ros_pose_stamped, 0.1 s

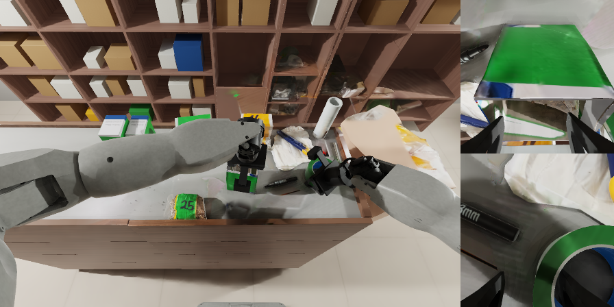R 520 -217 39, 36 33 -87, 65 -76 -2, 49. L 528 12 135, 27 -4 -96, 16 99 0, 56. Base. Camera 158 60 727, 56 0 -83, 0 -100 0
right_pose: {position: {x: 0.5204, y: -0.2168, z: 0.0393}, orientation: {x: -0.907, y: -0.336, z: -0.234, w: 0.096}}
right_gripper: {position: 0.0492}
left_pose: {position: {x: 0.5283, y: 0.0116, z: 0.1354}, orientation: {x: 0.082, y: 0.987, z: -0.010, w: 0.139}}
left_gripper: {position: 0.0558}
base: {forward: 0.0000, left: 0.0000, turn_left: 0.000}

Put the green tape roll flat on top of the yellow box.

right_pose: {position: {x: 0.5267, y: -0.2206, z: 0.0419}, orientation: {x: -0.907, y: -0.334, z: -0.238, w: 0.094}}
right_gripper: {position: 0.0504}
left_pose: {position: {x: 0.5272, y: 0.0204, z: 0.1647}, orientation: {x: 0.081, y: 0.986, z: -0.014, w: 0.146}}
left_gripper: {position: 0.0553}
